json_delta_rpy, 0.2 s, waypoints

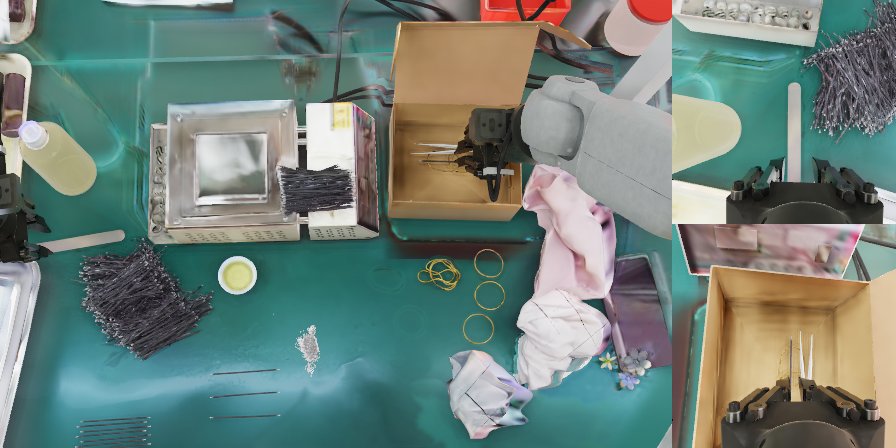R 559 -215 36, 17 25 -95, 98 -1 17, 13. L 442 380 53, 3 -13 -99, -99 -15 -1, 33. Camera 171 -24 1212, 24 -1 -97, -3 -100 0

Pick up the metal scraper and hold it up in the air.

{"right": {"grip": 0.15}, "left": {"position": {"x": 3.6, "y": 0.5, "z": -2.8}, "rotation": {"roll": 0.6, "pitch": 0.8, "yaw": -0.6}, "grip": 0.35}}
